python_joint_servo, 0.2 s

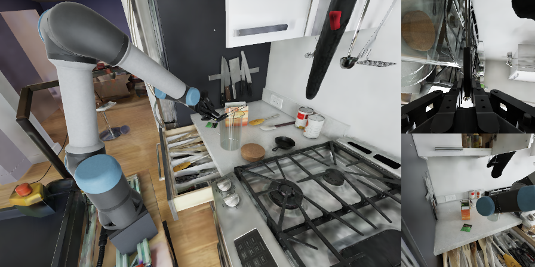R joints -169 -72 114 -108 -164 23, 497 -11 210, 6 -96 -26, 5 -25 97, 11. Camera 40 -488 553, 50 67 -55, 76 -65 -9
arm.servo_j([-2.955, -1.251, 1.987, -1.876, -2.854, 0.408])
arm.gripper.move(0.011)

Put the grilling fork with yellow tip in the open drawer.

arm.servo_j([-2.955, -1.250, 1.985, -1.873, -2.854, 0.410])
arm.gripper.move(0.000)
